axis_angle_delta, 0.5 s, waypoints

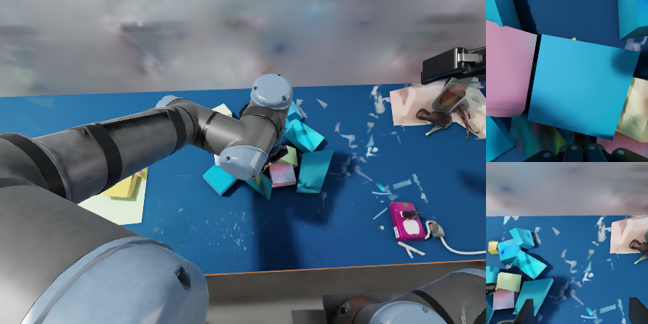R 372 -348 425, 48 -2 -87, -1 -100 2, 88. L 409 -77 48, 0 0 -100, 19 -98 0, 0. Camera 61 -3 774, 45 -3 -89, -5 -100 1

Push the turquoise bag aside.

left position: 4.0 0.7 -0.3; rotation: -0.65 -0.70 0.30 0.1
